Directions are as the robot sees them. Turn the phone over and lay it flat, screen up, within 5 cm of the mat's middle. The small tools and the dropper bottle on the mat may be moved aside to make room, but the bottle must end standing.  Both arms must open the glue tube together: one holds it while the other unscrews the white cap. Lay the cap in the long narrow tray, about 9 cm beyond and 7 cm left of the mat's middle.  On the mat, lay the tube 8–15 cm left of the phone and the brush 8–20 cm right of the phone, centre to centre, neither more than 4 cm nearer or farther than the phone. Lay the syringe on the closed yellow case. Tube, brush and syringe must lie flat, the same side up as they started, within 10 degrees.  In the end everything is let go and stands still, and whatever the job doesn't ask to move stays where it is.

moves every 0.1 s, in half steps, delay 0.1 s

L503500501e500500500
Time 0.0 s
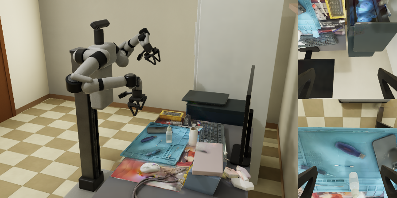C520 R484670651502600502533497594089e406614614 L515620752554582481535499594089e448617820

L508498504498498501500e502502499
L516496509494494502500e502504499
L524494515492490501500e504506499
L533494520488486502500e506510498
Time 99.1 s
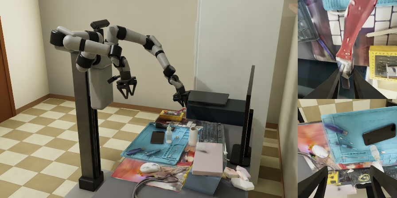C520 R473639631516598492544500590059e388560626 L557683710528596490416529546018e499586773

L464456500502536495490
L465456498503536497490
L466458500503534497490
L486472503501520497490
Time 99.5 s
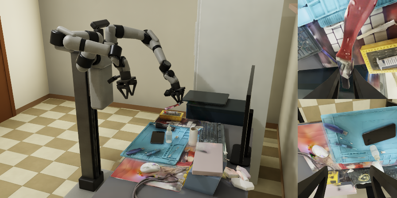C520 R473639631516598492544500590059e388560626 L548676709526595484431530566018e496579777

L500486506
L508494510
L507496508
L506496506
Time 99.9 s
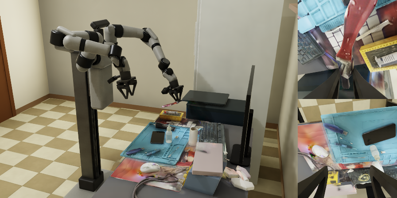C520 R473639631516598492544500590059e388560626 L547674709525595483433530568018e495577779

L508496505
L506496504
L506498504
L503498503
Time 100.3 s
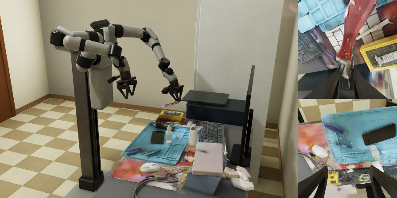C520 R473639631516598492544500590059e388560626 L548674709525595483433530568018e495577779

hold
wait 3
L497508492502502499490e504506494
L485526465504512501490e514524480
L468552429505526502490e527548458
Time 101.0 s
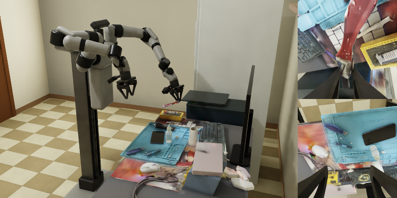C520 R473639631516598492544500590059e388560626 L549675709526595485436529571018e496579776

L437578384506538506490e536574436
L413586353505548509490e535592419
L392586330503552508490e526606408
L376580321500550506490e514612402
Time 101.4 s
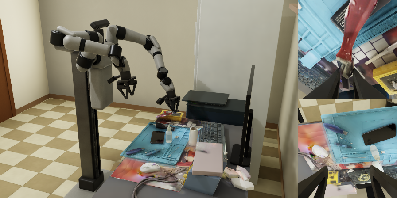C520 R473639631516598492544500590059e388560626 L537690685520597484459523588018e501594764

L365564319498548505490e498612399
L364542324492542503490e484602402
L375520341490534502490e475588411
L390504365490526502490e470570424
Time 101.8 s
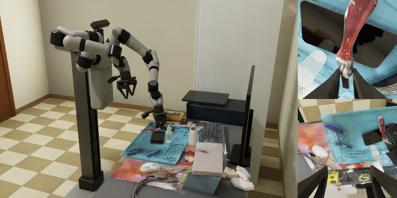C520 R473639631516598492544500590059e388560626 L513700652515596477486525596018e500612746

L414496397492518501490e472550440
L445494435494510502490e480530463
L475496471e490514484
L492498490
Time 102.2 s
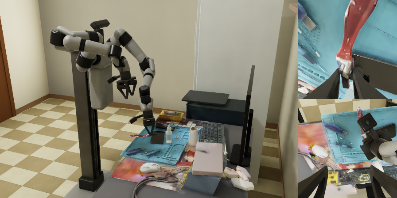C520 R473639631516598492544500590059e388560626 L502699638513595472495529596018e496620738

hold
L496500495
L496498495
hold
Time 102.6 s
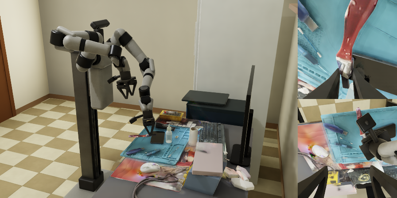C520 R473639631516598492544500590059e388560626 L502699638513595472494529596018e496620736

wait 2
L518508479
L541516460500496500490
L543512459498494501490
L523508458496498501490
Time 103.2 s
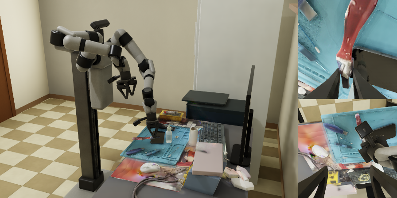C520 R473639631516598492544500590059e388560626 L510702635513596475491527596018e494621731

L517510460
L519510465496498499490
L515506471
L508504476496498501490
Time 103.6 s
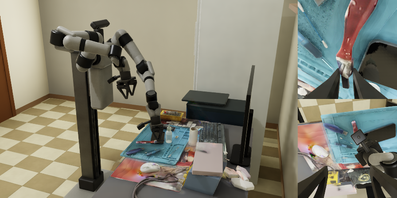C520 R473639631516598492544500590059e388560626 L514705629513596474490527596018e491621724

L504506482
L501508485
L500510489
L501508491
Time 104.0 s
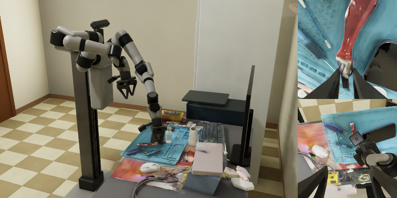C520 R473639631516598492544500590059e388560626 L515707628513596474489527596018e489621721

L498506490
L498506490
L501508491
L500506494
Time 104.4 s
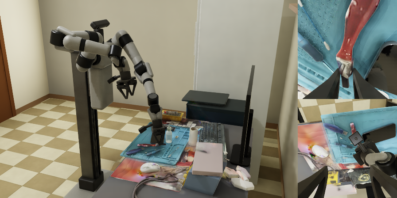C520 R473639631516598492544500590059e388560626 L515709627513596474489528595018e488621719

L500502494
L501500496
L501498496
hold
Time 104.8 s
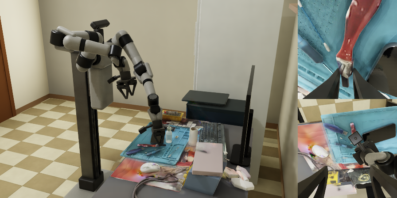C520 R473639631516598492544500590059e388560626 L515709627513596474489528596018e487621718

L499498496
hold
hold
hold
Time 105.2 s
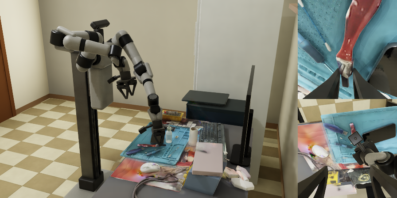C520 R473639631516598492544500590059e388560626 L515709626513595473489529595018e487621718

L499498498500500500514
L499500498500500500510
L500500500500500500509
hold
hold
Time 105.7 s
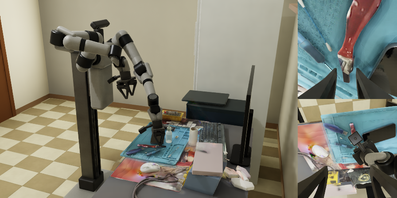C520 R473639631516598492544500590059e388560626 L515709626513595473489529595027e488621719

hold
L498484505
L497466510
L497452520
L502450535
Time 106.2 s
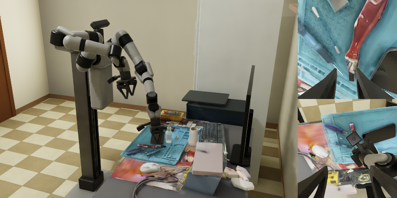C520 R473639631516598492544500590059e388560626 L512702625511595470490531594027e491620723

L487446545
L478438552
L475436554
L477438553
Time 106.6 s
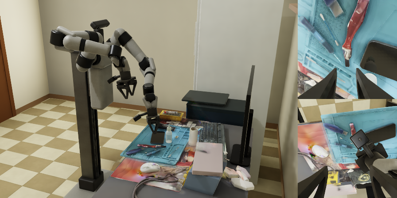C520 R473639631516598492544500590059e388560626 L506689633511595470490531595027e496617734

L492466537
L505492519
L509506514
L506506511
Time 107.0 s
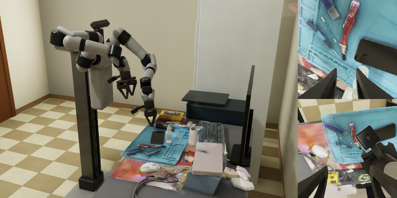C520 R473639631516598492544500590059e388560626 L504684636512595471490530595027e499613739

L502504506
hold
hold
hold
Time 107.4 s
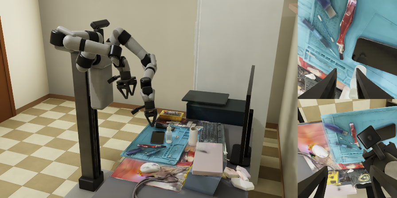C520 R473639631516598492544500590059e388560626 L505685637512595472490530595027e499613739

hold
hold
hold
hold
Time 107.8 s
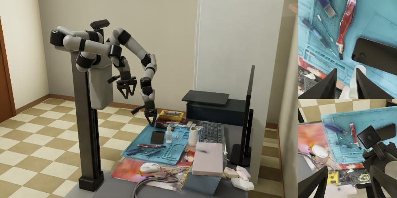C520 R473639631516598492544500590059e388560626 L505685637512595472489529595027e499613739

hold
hold
hold
hold
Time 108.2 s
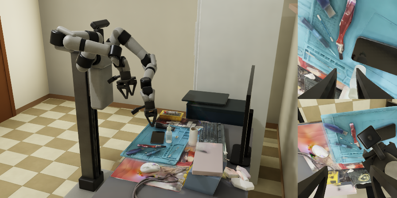C520 R473639631516598492544500590059e388560626 L505685637512595472489529595027e499613739

hold
hold
hold
hold
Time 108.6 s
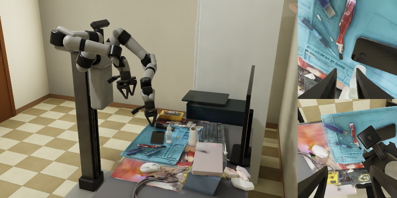C520 R473639631516598492544500590059e388560626 L505685637512595472489529595027e499613739

done
